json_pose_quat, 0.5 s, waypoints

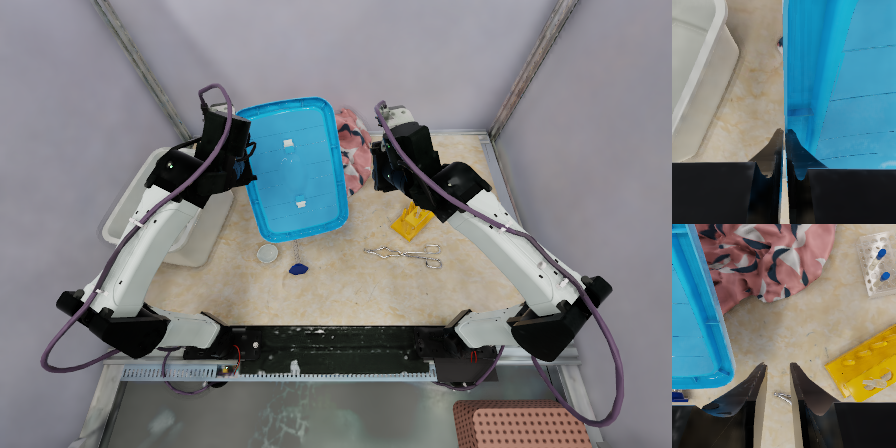R 329 -105 310, 80 26 -55, 26 -96 -6, 16. L 337 213 319, 78 17 -60, 21 -98 -2, 2. Camera -107 -23 859, 48 3 -87, 0 -100 -3
{"right": {"position": [0.329, -0.105, 0.310], "rotation": [0.091, -0.874, -0.103, -0.467], "gripper": 0.016}, "left": {"position": [0.337, 0.213, 0.319], "rotation": [0.054, -0.891, -0.088, -0.442], "gripper": 0.002}}

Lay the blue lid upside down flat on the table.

{"right": {"position": [0.333, -0.089, 0.311], "rotation": [0.092, -0.871, -0.093, -0.473], "gripper": 0.015}, "left": {"position": [0.349, 0.171, 0.313], "rotation": [0.005, -0.889, -0.058, -0.455], "gripper": 0.000}}
